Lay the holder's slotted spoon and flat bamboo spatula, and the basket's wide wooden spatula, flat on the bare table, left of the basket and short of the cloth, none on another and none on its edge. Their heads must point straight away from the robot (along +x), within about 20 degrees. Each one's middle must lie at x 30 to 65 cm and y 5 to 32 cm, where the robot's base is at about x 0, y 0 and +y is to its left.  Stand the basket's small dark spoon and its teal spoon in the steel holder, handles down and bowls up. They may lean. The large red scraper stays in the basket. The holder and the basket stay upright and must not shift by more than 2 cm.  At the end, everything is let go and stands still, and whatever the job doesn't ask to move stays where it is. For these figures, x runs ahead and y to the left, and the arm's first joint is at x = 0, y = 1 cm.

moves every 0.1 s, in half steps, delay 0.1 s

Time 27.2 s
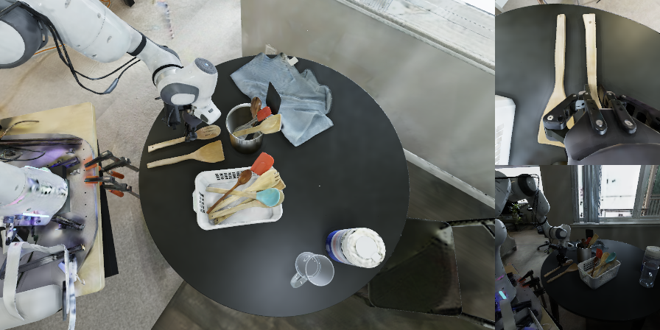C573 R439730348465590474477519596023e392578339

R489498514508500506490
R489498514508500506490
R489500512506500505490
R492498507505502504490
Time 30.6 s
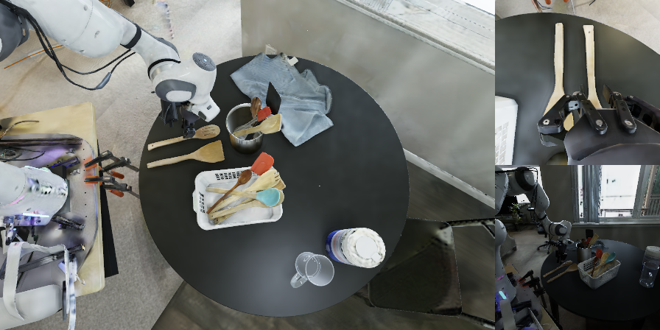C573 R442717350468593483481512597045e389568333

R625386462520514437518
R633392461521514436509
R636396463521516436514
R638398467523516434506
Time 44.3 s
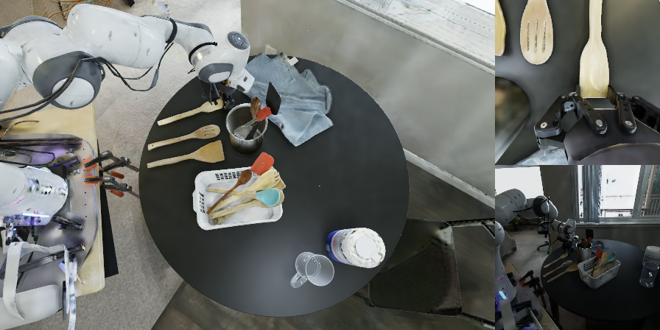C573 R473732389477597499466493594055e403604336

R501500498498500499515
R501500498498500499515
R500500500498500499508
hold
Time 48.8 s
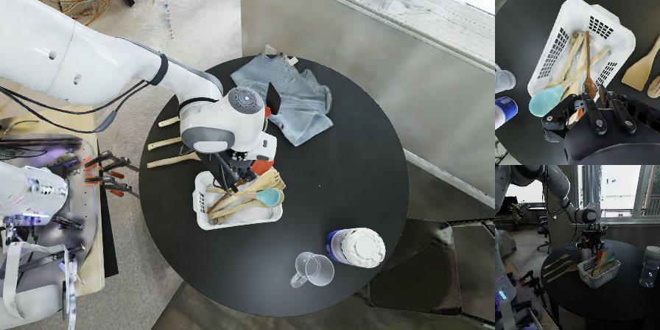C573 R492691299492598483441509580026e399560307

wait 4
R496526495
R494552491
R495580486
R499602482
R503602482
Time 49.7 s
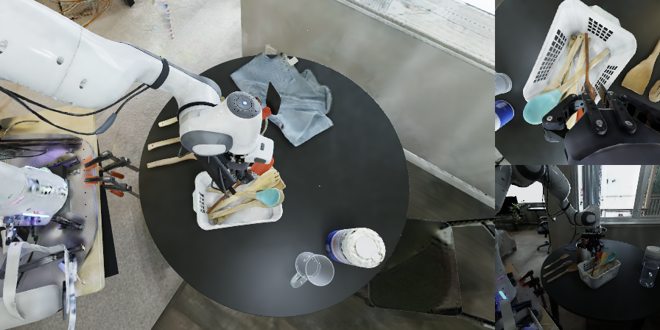C573 R490698297491598482441509580026e401562307

R507594485
R512572491
R515556494
R518534499504500495500
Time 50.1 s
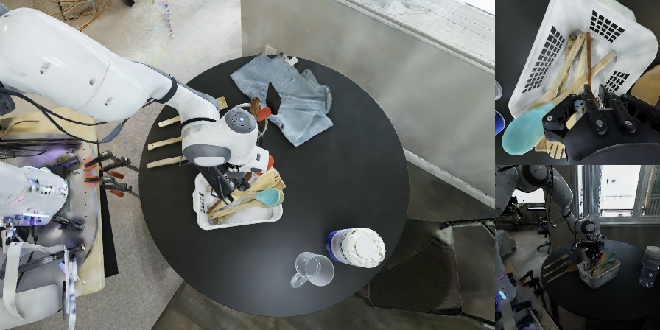C573 R488709295491598481441510580026e405567307

R520522503504500495500
R522514504504500495500
R522512504504500495500
R520512503
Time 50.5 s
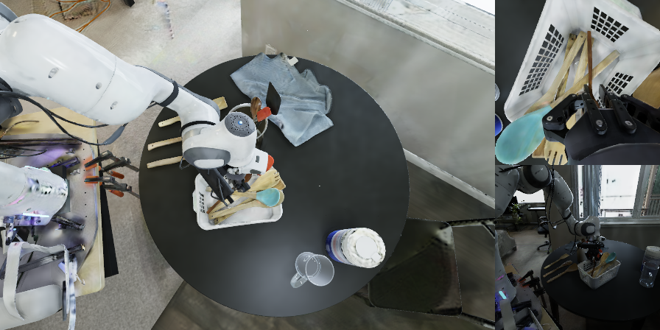C573 R488710295491598481441510580026e406569307

R520512503
R518512503
R513510503
R509508502
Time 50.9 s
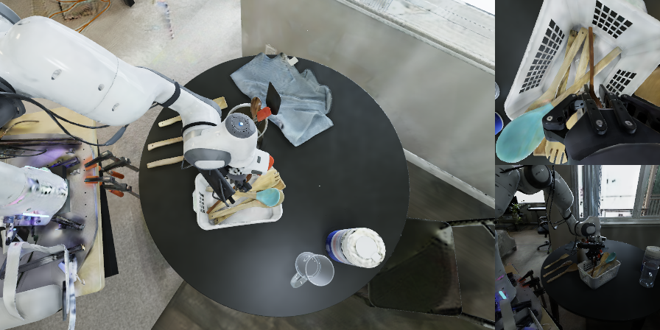C573 R490711295493598483441510580026e406570307

R504504501
hold
hold
R497496500
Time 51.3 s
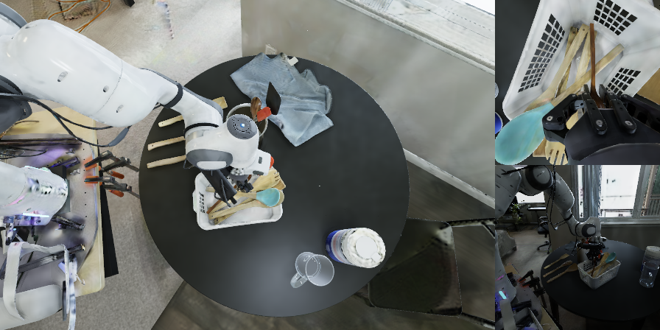C573 R491712295493598483441510580026e407571308

R497496500
R496496499
R496496499
R496496499
R496496499
R496496499
R496496499500500500474
R496496499500500500474
R496496499500500500478
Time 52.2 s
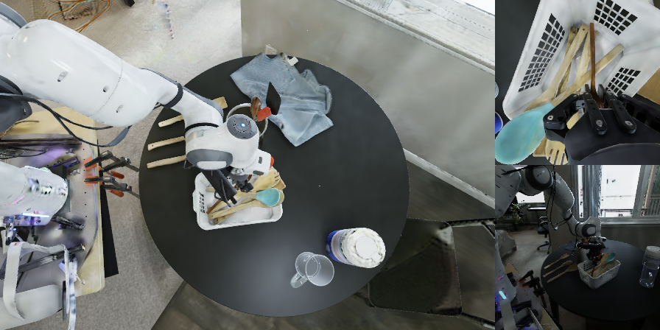C573 R491712295493598483441510580021e407571308

R496496499500500500479
R496496499500500500479
R496496499500500500479
R496498499
R497498500
hold
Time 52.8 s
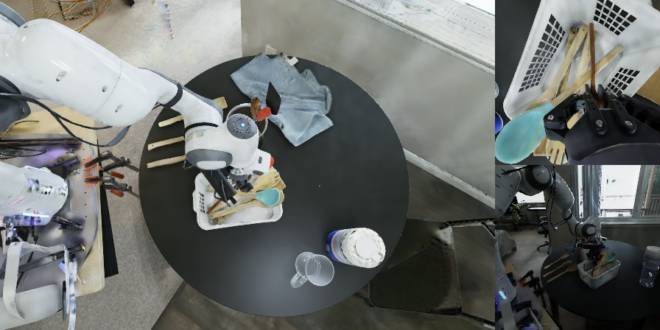C573 R491712295493598483441510580021e407570307

hold
R494486498506500492490
R490472493512500484490
R488454493517500481490
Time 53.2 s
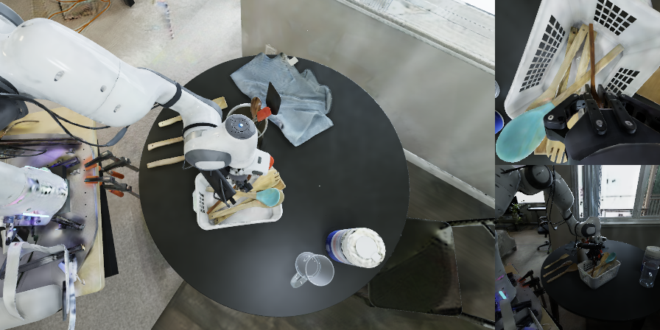C573 R491711295496599485441510580021e405568306

R485440493517500481490
R490414503514502485490
R497394513509502492490
R511380541504516491490
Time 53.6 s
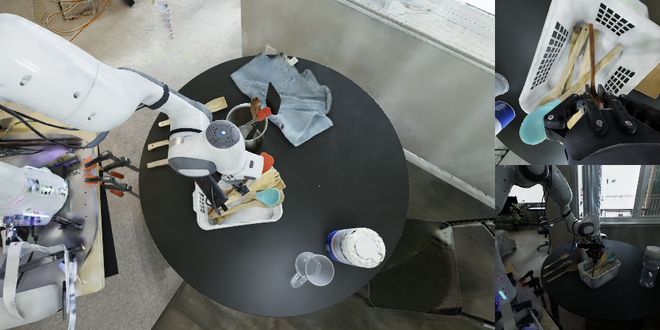C573 R490702293505599491442510581021e400560303

R521374561503530490490
R527376581500548487490
R531382591495558486490
R537392594494564485490
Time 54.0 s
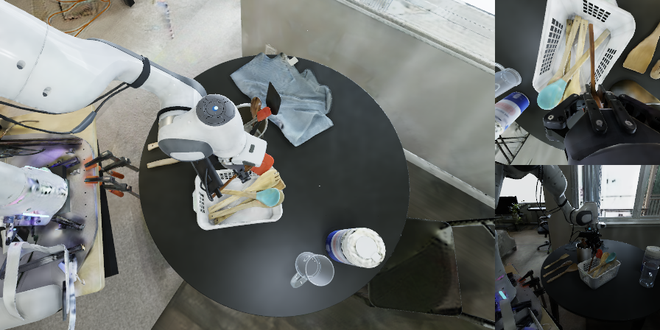C573 R494683304511599493459511590021e392552304

R545398592493568482490
R552408587494568478490
R557416584494568475490
R558426582495566474490
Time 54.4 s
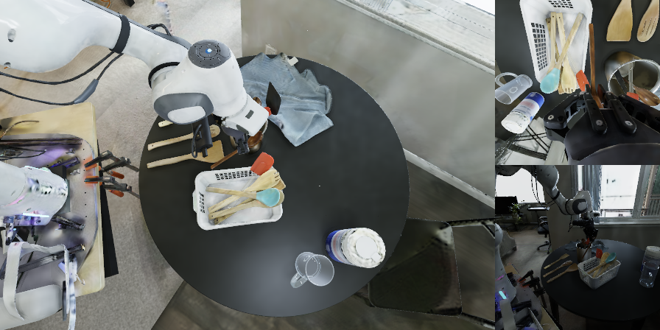C573 R499669319519598489491513599021e386549311

R558432582496566472490
R561440582496566469490
R564448581496566469490
R563458576493560470490
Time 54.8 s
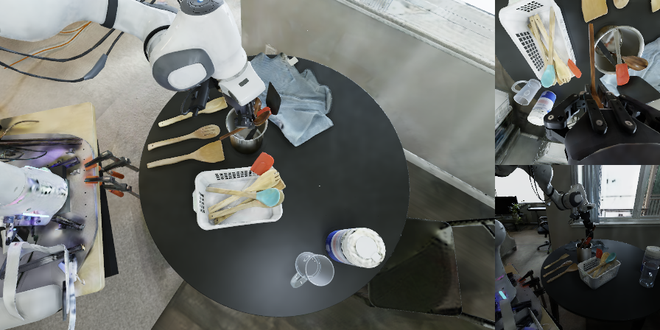C573 R504659333527595485525509597021e383550317

R562466570492552471490
R552478547490536480490
R541488526490522487490
R534494508490512493490
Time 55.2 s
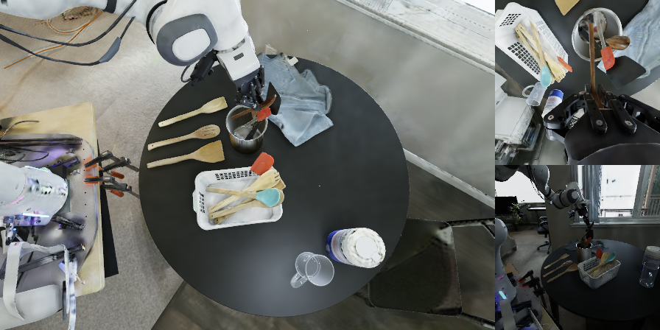C573 R509655341533592480544504590021e382553323

R527494501489508494490
R523494503491506496490
R521494506491504496490
R517494511492502497490
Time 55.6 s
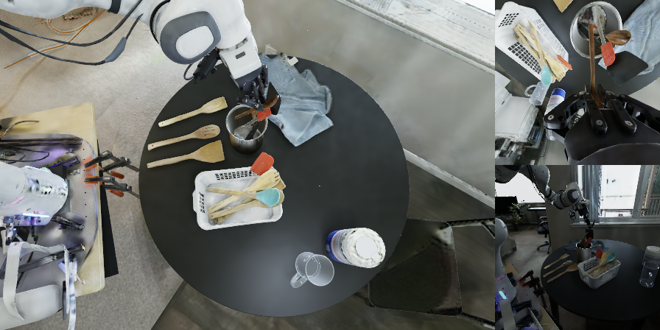C573 R510655340533591477547505588021e383554325

R513496510494500498490
R508496506
R504496501
R502496497
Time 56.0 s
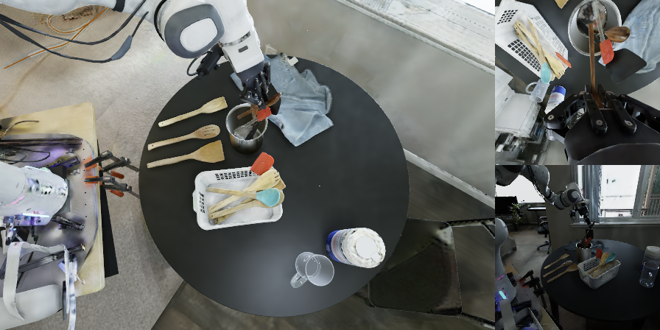C573 R512655342534590474547507588021e383556327

R498498496
R497498498
R496500499
R494500501
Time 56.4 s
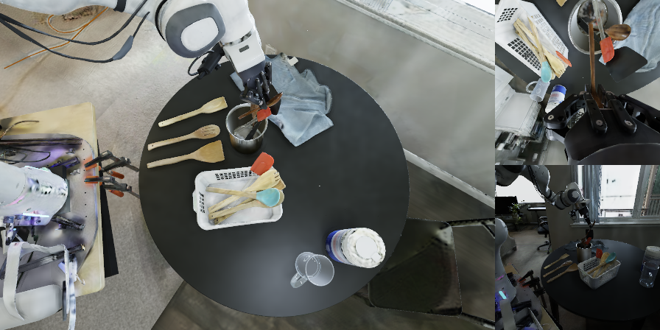C573 R513655341534590474547507588021e383556327

R494500501
R494500501
R494500501
R494500501
R490528500
R484556501503500500490
R480590503
R482616504504498495490
R485630506504500495490
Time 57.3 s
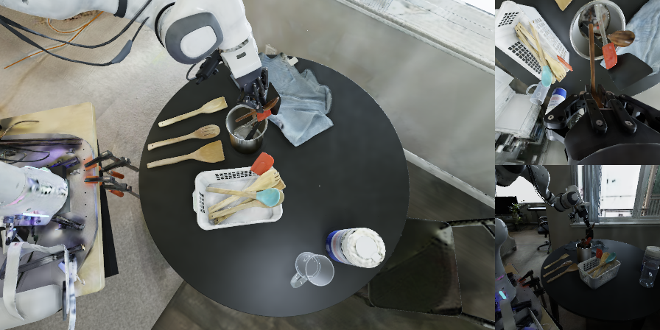C573 R509663341533591474546508588021e384558328

R490636507504500495490
R491636508504502495490
R496632509506502495490
R500612507506502495490
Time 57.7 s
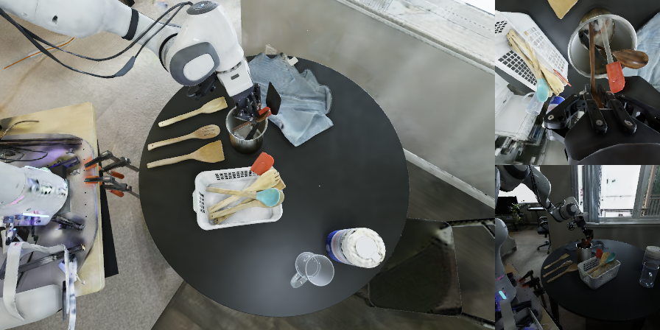C573 R506682342534590473546509588021e387564332

R504592505506502495490
R506566505505502496490
R508548506507502498490
R510540507507502498490
